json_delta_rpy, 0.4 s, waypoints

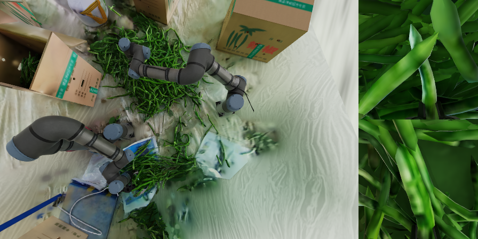R 515 202 62, 0 -1 -100, 5 -100 1, 18. L -342 435 47, 0 0 -100, -5 100 0, 13. Camera -101 -13 1154, 8 -2 -100, -23 -97 0

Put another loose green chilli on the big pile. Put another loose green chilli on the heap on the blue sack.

{"right": {"position": {"x": -11.8, "y": -19.6, "z": 54.2}, "rotation": {"roll": 0.4, "pitch": -0.1, "yaw": 0.8}, "grip": 0.46}, "left": {"position": {"x": 2.7, "y": -5.2, "z": 46.1}, "rotation": {"roll": 0.0, "pitch": 0.0, "yaw": -0.4}, "grip": 0.46}}
